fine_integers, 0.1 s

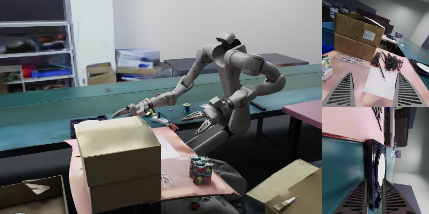R 656 -231 51, 94 -10 -34, 34 -4 94, 40. L 353 271 161, 93 3 -36, 14 -95 28, 119. Camera 1006 1629 822, -32 -88 -34, -94 34 0
65604,-23115,5054,15205,13634,9592,4006,35273,27090,16098,24392,4202,16735,11874

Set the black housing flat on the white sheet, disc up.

65871,-23002,4854,15227,13638,9618,4007,35273,27091,16098,24392,4202,16735,11861
